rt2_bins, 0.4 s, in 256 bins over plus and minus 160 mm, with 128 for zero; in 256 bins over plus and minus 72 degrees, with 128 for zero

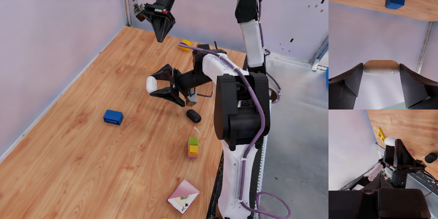R 373 -127 284, 10 81 -58, -24 -55 -80, 0. L 345 -22 169, 80 27 -54, -38 92 -10, 68. Camera 128 441 700, 22 -57 -79, -93 -37 0

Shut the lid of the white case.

0 138 103 128 128 128 120 255 139 152 87 109 166 155 111
